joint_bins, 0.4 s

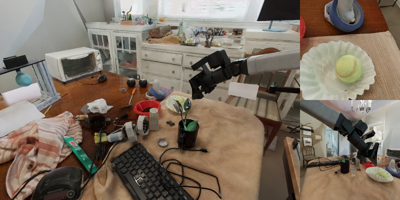R joints -17 120 98 -17 5 -10, 532 -186 137, 71 -31 -63, -25 -95 19, 73. Camera 373 522 509, 46 -73 -51, -85 -53 0

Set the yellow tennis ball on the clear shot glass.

128 128 128 128 127 128 254
